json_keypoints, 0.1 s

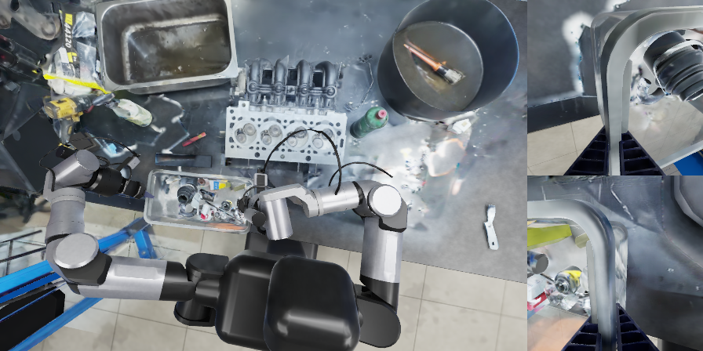R 194 150 100, 2 34 -94, 6 -94 -34, 14. L 162 519 100, -19 -38 -91, 6 -93 37, 11. Camera 281 62 1006, 2 6 -100, 16 -99 -6
{"right": {"points": [192.4, 109.6, 213.3, 193.4, 165.8, 105.9, 195.4, 134.2, 94.7]}, "left": {"points": [184.9, 564.4, 209.3, 163.0, 504.9, 106.3, 161.1, 533.8, 94.7]}}

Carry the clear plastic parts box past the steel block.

{"right": {"points": [191.6, 110.4, 216.4, 192.9, 161.1, 107.2, 194.3, 142.4, 100.3]}, "left": {"points": [182.6, 565.6, 208.2, 160.0, 511.8, 102.9, 158.7, 530.4, 95.6]}}
